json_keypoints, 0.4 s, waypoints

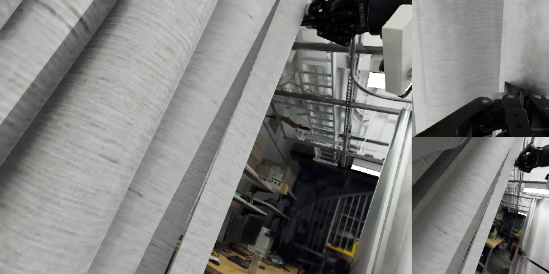R 450 127 813, 100 2 -3, -2 100 3, 6. Camera 231 461 470, 65 -73 20, -74 -54 41
{"arm": {"points": [329.8, 125.0, 817.5, 450.0, 113.9, 813.1, 449.6, 139.9, 813.7]}}

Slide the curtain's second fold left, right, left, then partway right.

{"arm": {"points": [323.1, 124.6, 822.3, 443.2, 116.2, 821.6, 443.0, 136.2, 822.0]}}
